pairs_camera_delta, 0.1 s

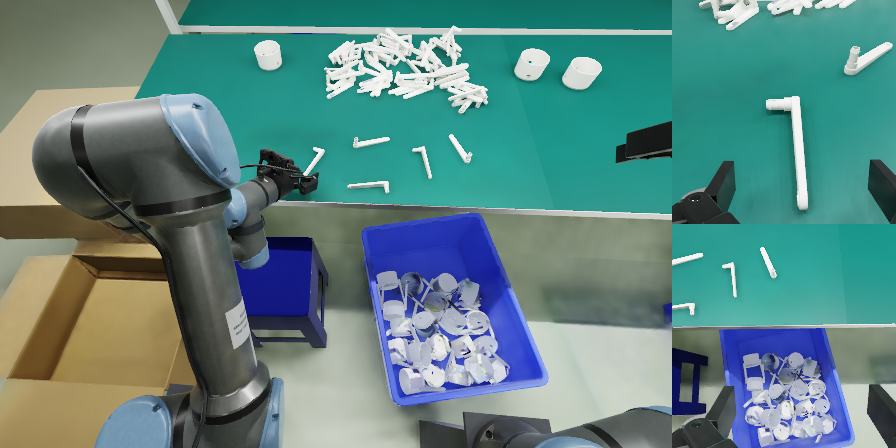R 397 -84 402, 6 -1 100, 100 4 -6, 88. L -92 -158 933, 46 -43 78, 86 42 -28, 88. Camera 765, -4 -49 -87

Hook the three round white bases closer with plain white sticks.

R: position x=-2 y=-6 z=+5 | L: position x=+0 y=+0 z=+0 rotation rx=+0.0 ry=+0.1 rz=+0.0
